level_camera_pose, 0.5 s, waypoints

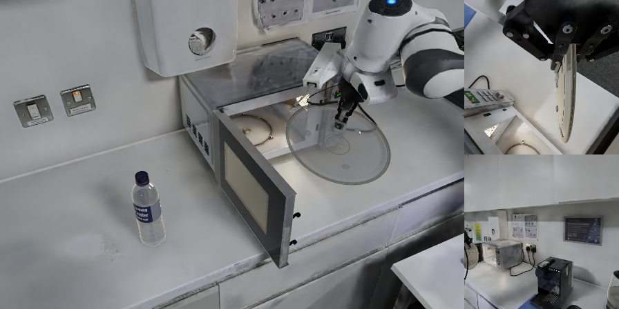R 254 601 849, -7 96 28, -46 22 -86, 9. Camera 877, 0 63 77, 100 1 0
R563650462493596528454522414009

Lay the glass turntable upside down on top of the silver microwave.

R573645463485581557472552419000
